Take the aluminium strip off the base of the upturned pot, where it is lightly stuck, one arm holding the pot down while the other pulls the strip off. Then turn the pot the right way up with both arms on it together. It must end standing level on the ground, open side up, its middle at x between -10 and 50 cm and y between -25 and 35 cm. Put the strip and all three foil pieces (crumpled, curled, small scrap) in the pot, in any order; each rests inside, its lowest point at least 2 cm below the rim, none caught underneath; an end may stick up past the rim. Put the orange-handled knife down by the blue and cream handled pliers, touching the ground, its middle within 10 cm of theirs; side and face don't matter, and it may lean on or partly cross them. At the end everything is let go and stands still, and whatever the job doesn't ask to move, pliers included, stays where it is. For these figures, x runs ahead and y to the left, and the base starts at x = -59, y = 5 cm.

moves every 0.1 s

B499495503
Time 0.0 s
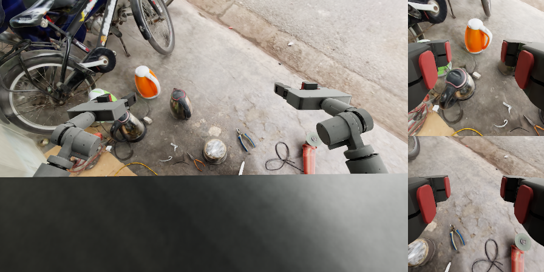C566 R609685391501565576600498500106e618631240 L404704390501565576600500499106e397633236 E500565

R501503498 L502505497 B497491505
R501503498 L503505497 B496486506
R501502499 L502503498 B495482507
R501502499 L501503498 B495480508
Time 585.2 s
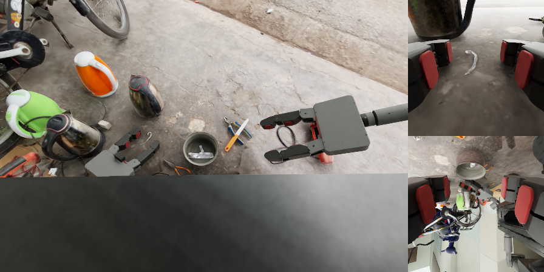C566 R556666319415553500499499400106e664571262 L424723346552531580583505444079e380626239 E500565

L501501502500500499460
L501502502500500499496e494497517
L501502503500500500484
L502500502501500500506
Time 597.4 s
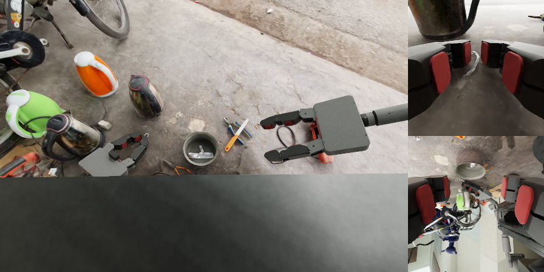C566 R556666319415553500499499400106e664571262 L419723347555532577580505440042e372623246 E500565

L500501500501501499514
hold
hold
L500501500501501499519
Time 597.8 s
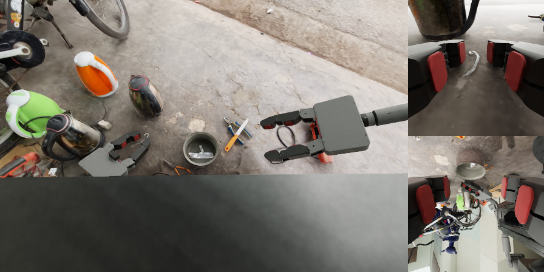C566 R556666319415553500499499400106e664571262 L419723347555532577580505440049e372623246 E500565

hold
L500500501501501499508
L500500500501501499515
hold
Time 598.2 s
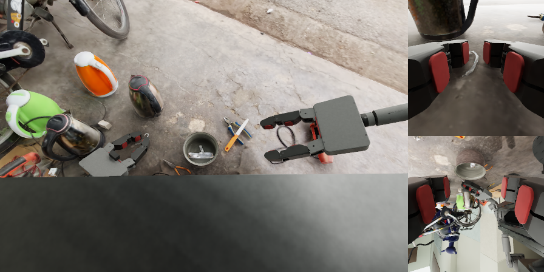C566 R556666319415553500499499400106e664571262 L419723347556532577580505440042e372623246 E500565

L499501500501500499509
L500501500501500499509
hold
L501501500501501499518
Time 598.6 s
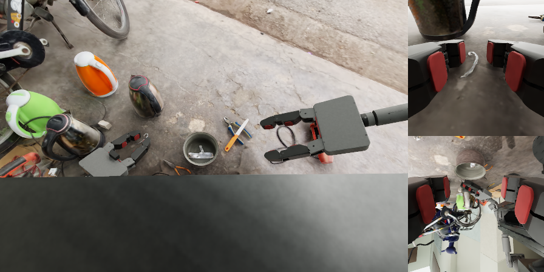C566 R556666319415553500499499400106e664571262 L419723347555532577580505440051e372623246 E500565

hold
hold
L499501500501500499520
hold
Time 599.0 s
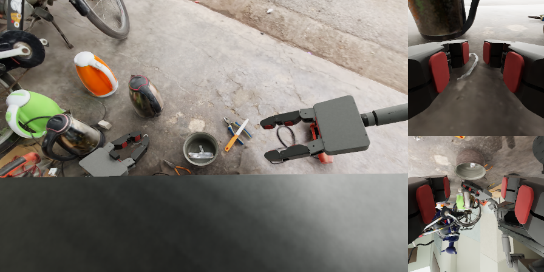C566 R556666319415553500499499400106e664571262 L419723347555532577580505440043e372623246 E500565

L500500500501501499509
L500500500501501499508
hold
L500501500501500499514
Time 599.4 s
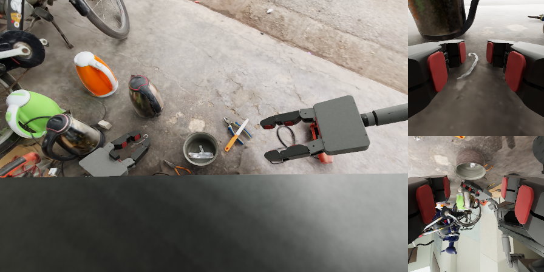C566 R556666319415553500499499400106e664571262 L419723347555532577580505440052e372623246 E500565

hold
hold
L500501500501500499515
hold
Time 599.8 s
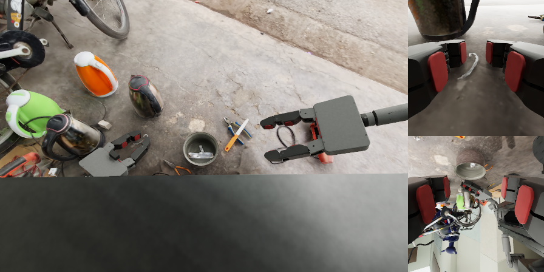C566 R556666319415553500499499400106e664571262 L419723347555532577580505440039e372623246 E500565

hold
L500501500501501499521
hold
L500500501501501499506
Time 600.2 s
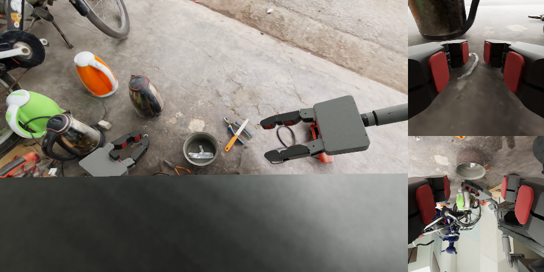C566 R556666319415553500499499400106e664571262 L419723347555532577580505440041e372623246 E500565

L500501500501501499513
hold
L499501501501500499511
L499500501501500499505
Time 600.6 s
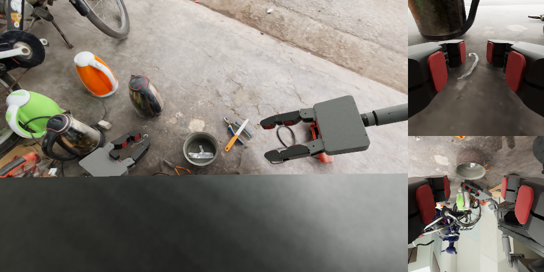C566 R556666319415553500499499400106e664571262 L419723347555532577580505440041e371623246 E500565

hold
L500501500501501499515
hold
hold
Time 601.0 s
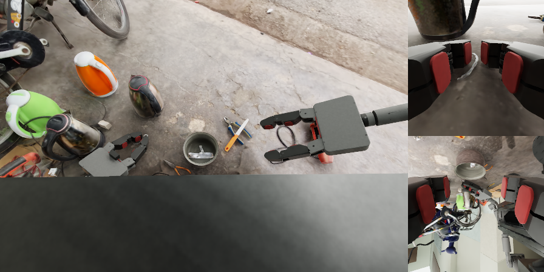C566 R556666319415553500499499400106e664571262 L419723347555532577580505440041e371623246 E500565

L500500500501501499520
hold
L500500500501501499505
L500501499501501499515
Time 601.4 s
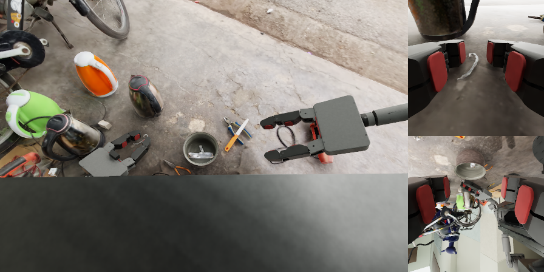C566 R556666319415553500499499400106e664571262 L419723347555532577580505440048e371623246 E500565

hold
L500500500501500499507
L500500500501500499509
hold
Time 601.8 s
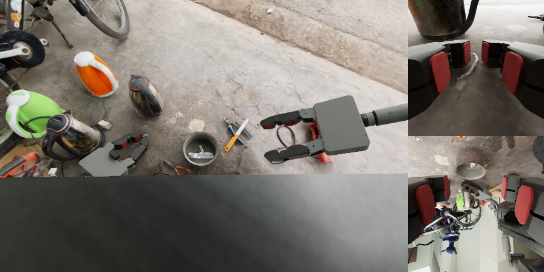C566 R556666319415553500499499400106e664571262 L419723347556532577580505440043e371623246 E500565

L500500500501500499514
hold
hold
L500501500501500499517
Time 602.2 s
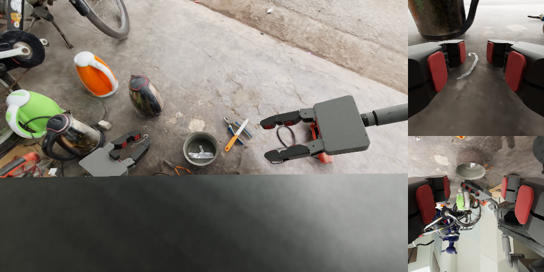C566 R556666319415553500499499400106e664571262 L419723347556532577580505440051e371623246 E500565

L500500501
L500501499500500500500
L499502498500500500519
L499502499
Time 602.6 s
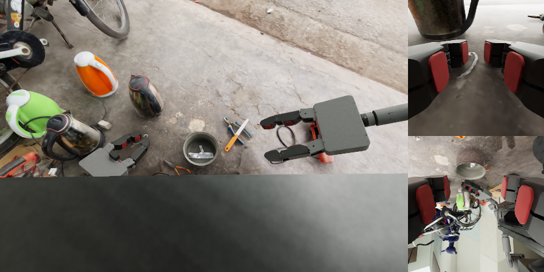C566 R556666319415553500499499400106e664571262 L419723347555532577580505440044e371623246 E500565

L499501499500500500507
L499501499500500500509
hold
L500501500500500500512
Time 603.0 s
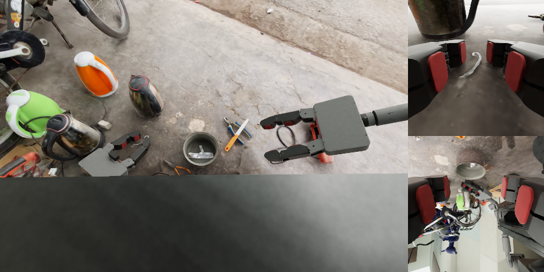C566 R556666319415553500499499400106e664571262 L419724347555532577580505440047e371623246 E500565

hold
L500500500500500500507
hold
L500500500500500500505
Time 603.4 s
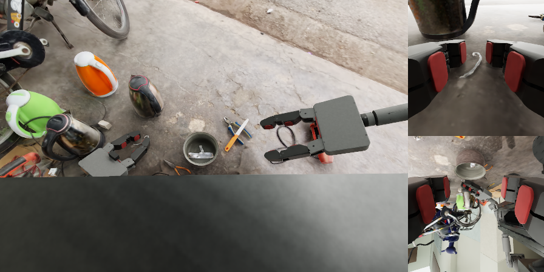C566 R556666319415553500499499400106e664571262 L419723347555532577580505440050e371623246 E500565

hold
hold
L500500500500500500510
hold
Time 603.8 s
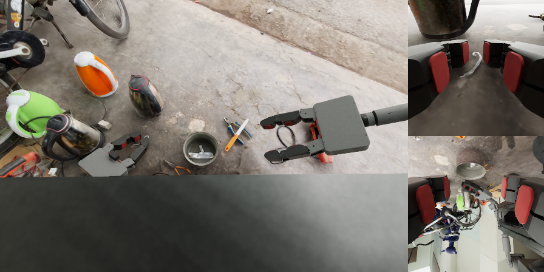C566 R556666319415553500499499400106e664571262 L419724347555532577580505440045e371623246 E500565

L500500500500500500509
hold
hold
L500500500500500500505
